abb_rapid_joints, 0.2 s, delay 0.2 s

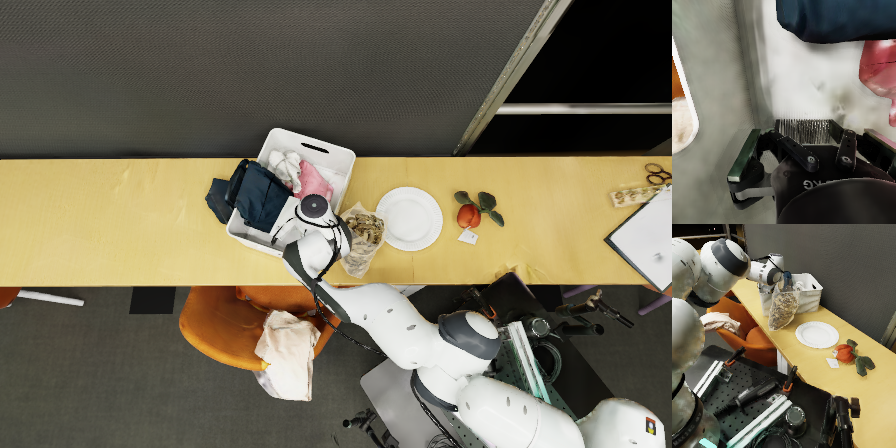R joints 33 85 -42 -43 52 119 145, 768 229 8, 6 8 -100, 58 -81 -3, 82. Camera 455 310 1182, 26 -15 -95, -51 -86 -1
MoveAbsJ [32.9,85.0,-41.6,-42.8,52.1,119.3,145.2], vmax, fine, tool0;
g_MoveTo 81.9;

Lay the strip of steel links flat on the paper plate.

MoveAbsJ [33.2,84.7,-41.6,-43.3,52.1,119.3,145.1], vmax, fine, tool0;
g_MoveTo 41.5;
